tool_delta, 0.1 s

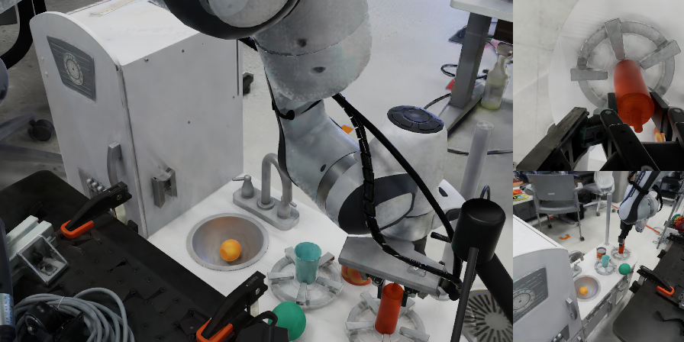R 219 715 619, 7 100 5, -89 4 45, 35. Camera 809, 0 60 80, 100 0 0

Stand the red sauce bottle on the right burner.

R501499498500500500465
